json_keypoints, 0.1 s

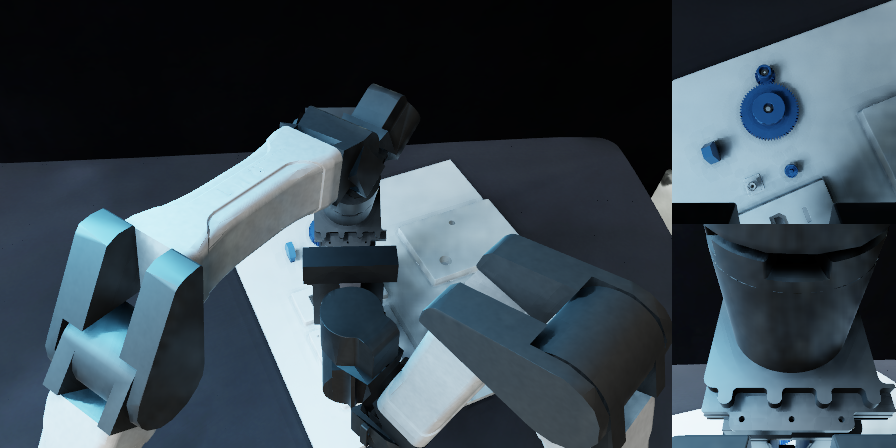R 403 -66 87, 100 -7 -2, -7 -100 1, 9. L 426 -69 89, 54 -4 -84, -7 -100 0, 13. Camera -119 3 709, 69 -8 -72, -10 -99 1
{"right": {"points": [283.4, -57.0, 88.8, 404.1, -51.4, 86.9, 402.0, -80.3, 87.1]}, "left": {"points": [361.7, -64.4, 190.0, 425.0, -85.3, 88.9, 427.4, -52.9, 88.9]}}

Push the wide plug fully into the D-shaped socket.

{"right": {"points": [283.5, -56.2, 89.7, 403.9, -53.8, 87.7, 402.6, -73.7, 87.8]}, "left": {"points": [360.8, -64.8, 192.8, 425.0, -80.3, 92.1, 426.5, -60.4, 92.0]}}
